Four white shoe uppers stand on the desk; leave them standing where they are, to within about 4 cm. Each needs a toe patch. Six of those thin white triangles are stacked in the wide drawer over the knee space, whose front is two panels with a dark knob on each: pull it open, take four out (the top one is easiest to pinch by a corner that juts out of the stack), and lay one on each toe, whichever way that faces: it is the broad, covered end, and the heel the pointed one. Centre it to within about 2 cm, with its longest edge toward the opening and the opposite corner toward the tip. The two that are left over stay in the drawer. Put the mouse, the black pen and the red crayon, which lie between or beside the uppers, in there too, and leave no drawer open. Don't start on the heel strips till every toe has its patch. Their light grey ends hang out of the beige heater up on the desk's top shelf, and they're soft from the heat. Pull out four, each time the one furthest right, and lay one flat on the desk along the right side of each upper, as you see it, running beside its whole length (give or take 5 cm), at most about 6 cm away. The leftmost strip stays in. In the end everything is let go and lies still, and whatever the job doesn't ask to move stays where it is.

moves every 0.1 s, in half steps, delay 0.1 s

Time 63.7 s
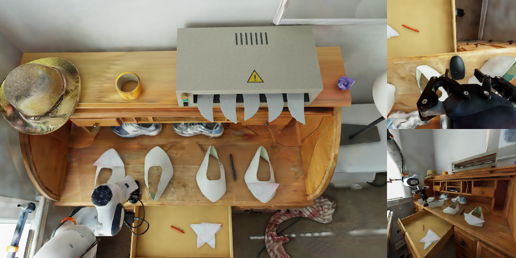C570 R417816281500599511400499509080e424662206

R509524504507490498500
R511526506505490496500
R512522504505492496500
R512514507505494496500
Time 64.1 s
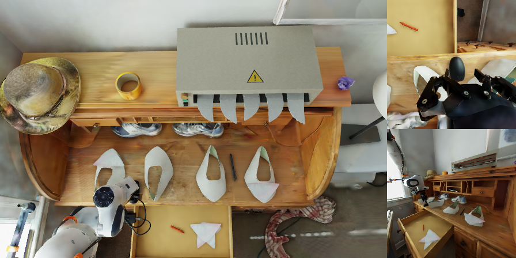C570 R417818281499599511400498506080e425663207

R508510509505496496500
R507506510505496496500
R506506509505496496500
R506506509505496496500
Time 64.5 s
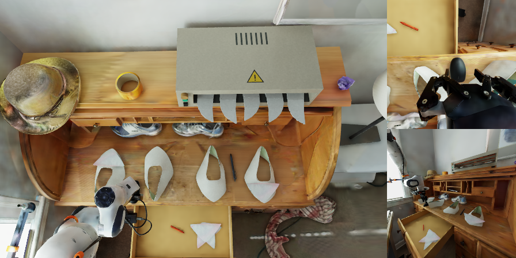C570 R418819281499599511400499505080e425664208

R507506508505498496500
R505506504
R503504502
hold
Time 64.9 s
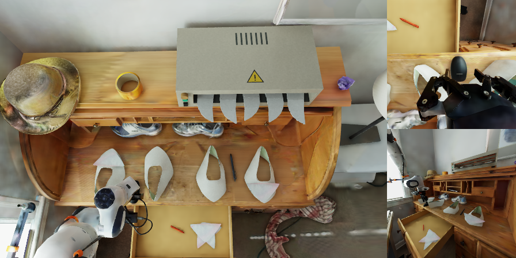C570 R419820282501599514400500504080e424664209

hold
hold
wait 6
R499510502
R499522502
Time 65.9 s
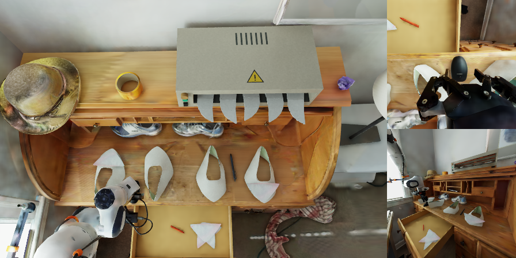C570 R419820282501599514400500504080e423665210

R500530503500498500500
R505536506
R507536508
R507528508
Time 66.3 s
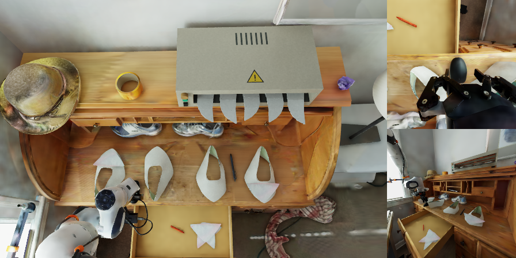C570 R418823282500599514400499504080e423666212

R504526508
R504526508
R502526507
R504528508
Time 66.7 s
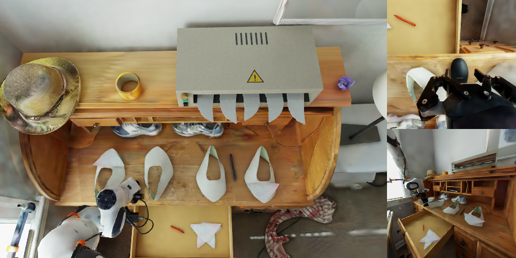C570 R418825282500599514400500504080e423668214

R505524506
R504518505
R504514505
R502510504
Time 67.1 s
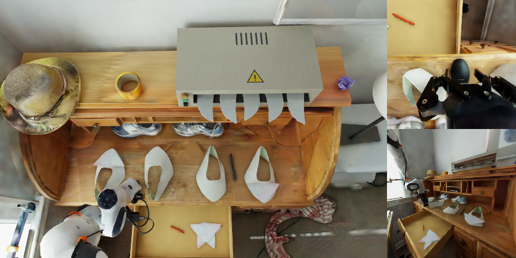C570 R418827283500599514400500504080e423669216

R503508502500498500460
R503508502500498500460
R504508501498498499460
R503506502498500499460
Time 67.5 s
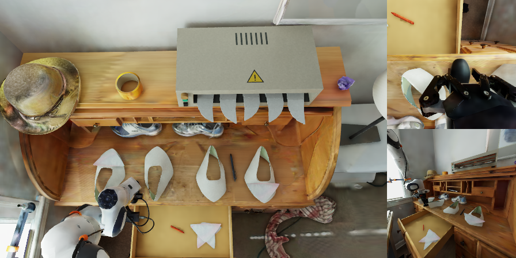C570 R419828283500599514400500503064e423670217

R500504500498500499460
R500504500498500499460
R501504498498500499460
R501504498
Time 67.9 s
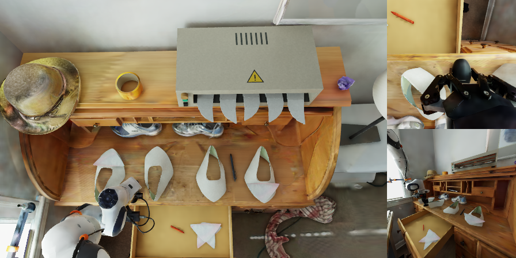C570 R419828283500599514400500503060e423670217

R501504498
R501504498
R501504498
R501504498
R501504496
R501504496
R501504496
R501504496
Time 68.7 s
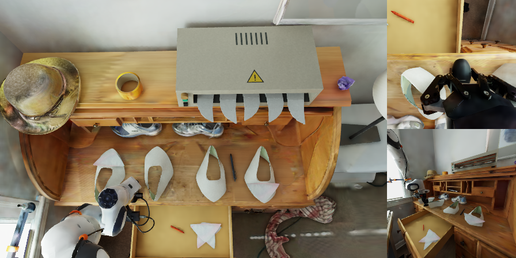C570 R419828284501599514400500503060e422670217

R501504496
R501504496
R501504496
R501504496
R501504496
R501504496
R501504496
R501504496
R498480493
R496454489
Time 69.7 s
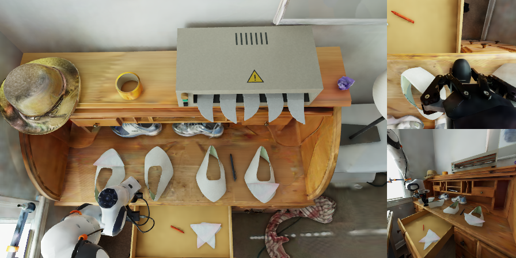C570 R419828284501599514400500503060e422670217

R492416484498502503490
R483380480498502506490
R490358477489504522490
R501350468479508534490
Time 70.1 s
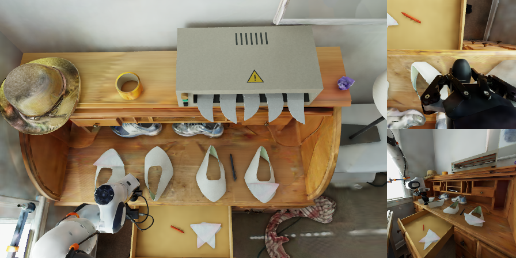C570 R420821285504599512400504502060e421667211

R522372457474514528490
R540392453475518516490
R532434447485522494490
R519470442492522477490
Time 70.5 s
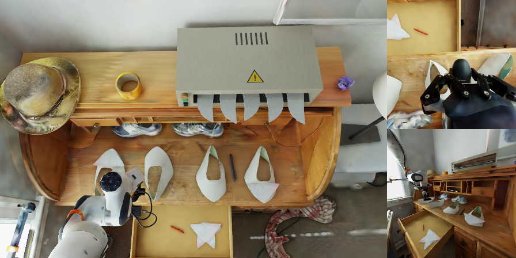C570 R426806282498600499400498508060e433658202

R503500430496528469490
R496518419498534469490
R495526414498540479490
R500530413498546486490
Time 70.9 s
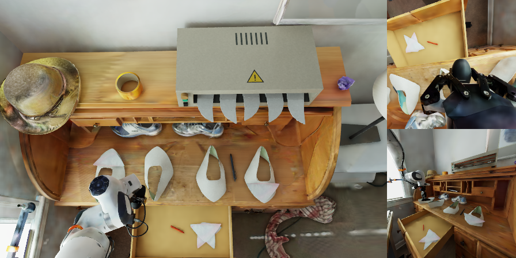C570 R429807273515599495404516522060e436656199

R506536415499550494490
R510538417501550498490
R509544422508550503490
R506550425512548507490
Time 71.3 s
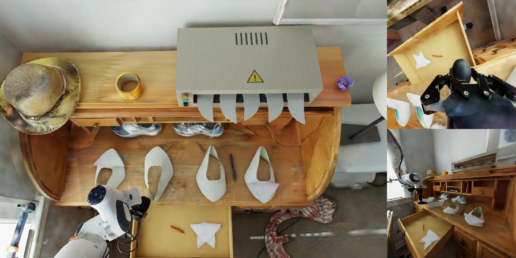C570 R432813261520597489413523543060e434657199

R507556428516548509490
R507560430516546509490
R511562436518544509490
R513564440520544507490
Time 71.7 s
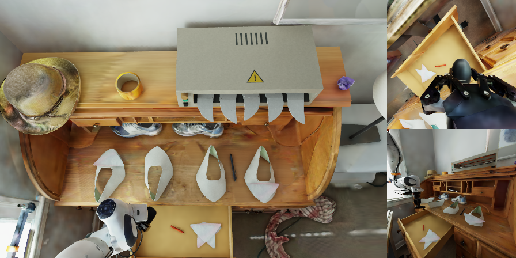C570 R435822251516598490425519563060e431659202

R518568443520544507490
R522568447521542506490
R523572460521542506490
R521574468521542506490
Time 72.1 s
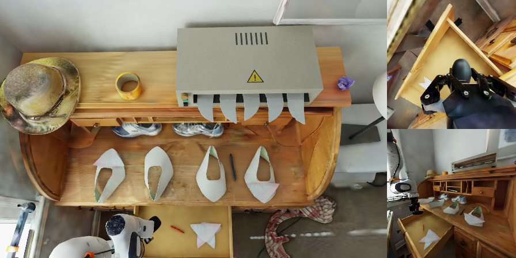C570 R438833243513599495439512579060e426665212

R513576490519538504490
R505576506518534503490
R496556515513524502490
R487548530512518501490
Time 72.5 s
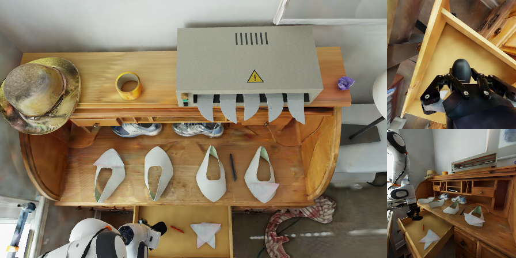C570 R442845239512599500454506588060e428677227

R484538538512514501490
R482530541512512501490
R482522537512510501490
R486518529510508503490
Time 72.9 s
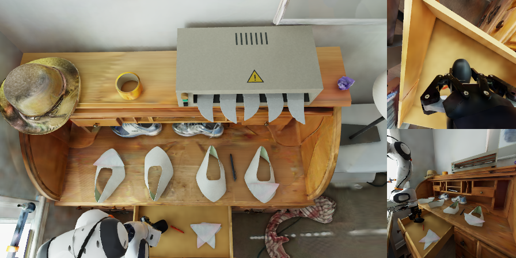C570 R442852243513599501458505591060e426686234

R487514520509506502490
R486510515508506503490
R488506513508506503490
R485504514508506503490
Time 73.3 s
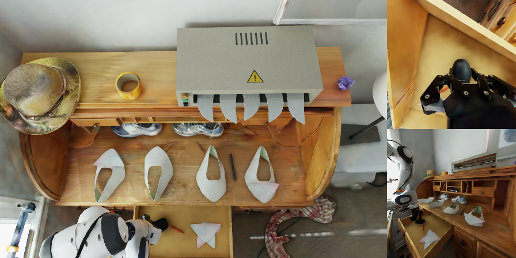C570 R442857245514599502460504591060e424691237

R486504515508506503490
R485500514508506503490
R486494512508506503490
R487490510506504505490
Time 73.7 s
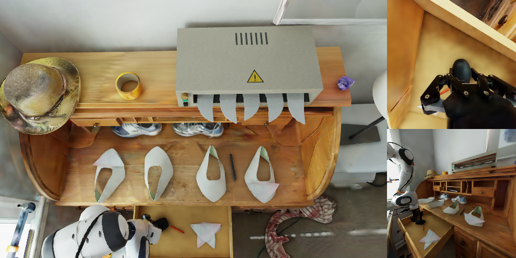C570 R442859245515599502460504592060e424694239

R487490510506504505490
R487490510506504505490
R488490509505504504490
R494490505
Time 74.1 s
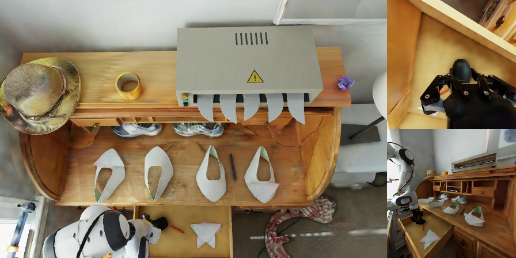C570 R441859246514599504461502592060e424694239

R496492502
R497492500
R500492500
R500492500
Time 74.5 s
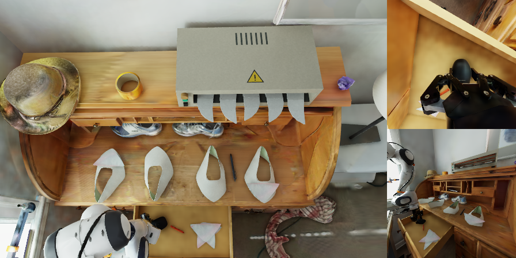C570 R440859247513599505462500592060e425694239

R501492498
R500492500
R500492497
R501494496
R501496496
R501498496
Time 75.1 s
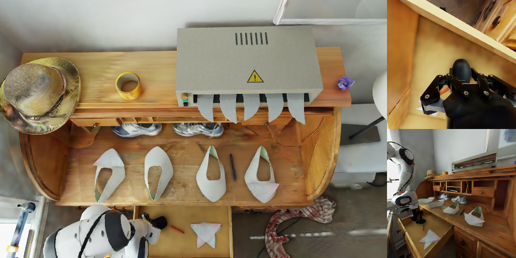C570 R440858247513599505462500593060e425693239

hold
hold
hold
hold
R500500500500500500518
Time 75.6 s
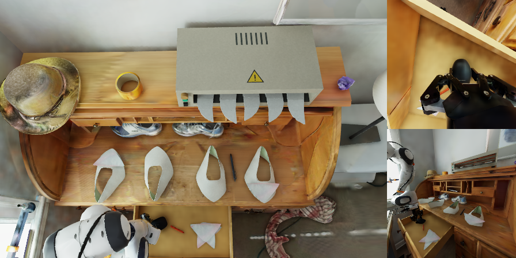C570 R440858247513599505462500593060e425693239

R500500500500500500518
R500496500500500500518
R500490500500500500512
R512456491500502500500
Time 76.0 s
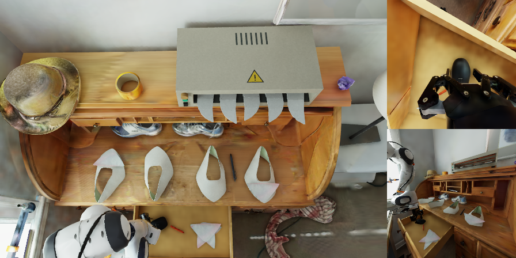C570 R440858247513599505462500593076e425692238

R523424482500506500500
R547432470499520502490
R565450464498532503490
R579480462499542504491
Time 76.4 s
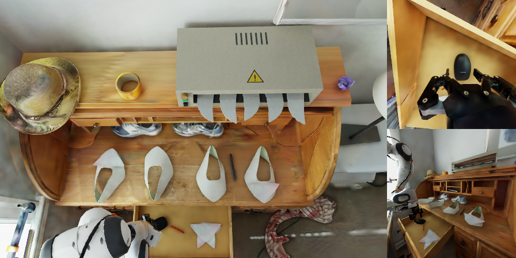C570 R444851245513599505467500594072e429686236

R583506462498548506500
R579522472500548507500
R574526481501546508500
R576528492502544507500
